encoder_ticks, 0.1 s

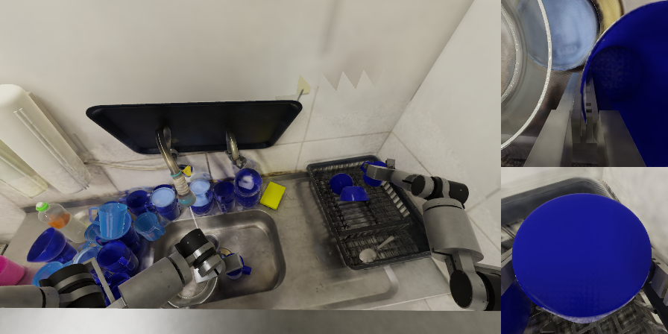R joints 133 -73 -84 -47 11 42 -4, 657 -525 254, 75 -18 -64, -23 -97 0, 69. L joints -105 -105 -46 53 11 -63 111, 328 96 66, 25 -1 -97, 32 -94 9, 3. Torso joints 152. Base. Camera 81 -2 923, 66 0 -75, 1 -100 0
3559,1215,1090,1510,2172,2523,2007,69,848,857,1519,2647,2172,1326,3313,3,152,0,0,2048

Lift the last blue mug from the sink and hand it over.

3559,1215,1086,1538,2177,2495,2003,52,848,857,1519,2647,2172,1326,3313,0,152,0,0,2048
